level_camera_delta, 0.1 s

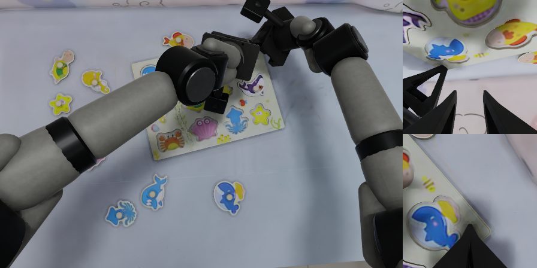R 155 601 296, -45 86 23, 45 -1 89, 0. L 88 544 257, 16 79 59, -97 2 24, 32. Camera 620, 6 99 14, 100 -6 0

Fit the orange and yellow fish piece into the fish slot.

L423521532497475502501
